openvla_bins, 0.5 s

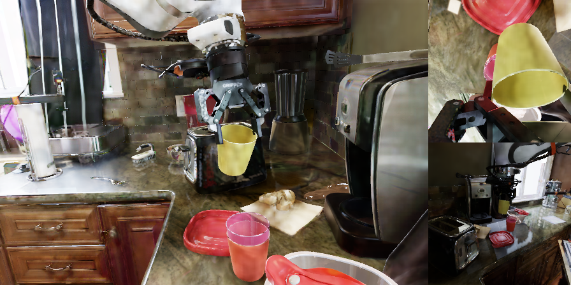R 47 -6 497, 15 99 4, 93 -16 34, 77. Camera 365, -5 -96 -27

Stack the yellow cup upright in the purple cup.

135 154 99 96 137 115 107
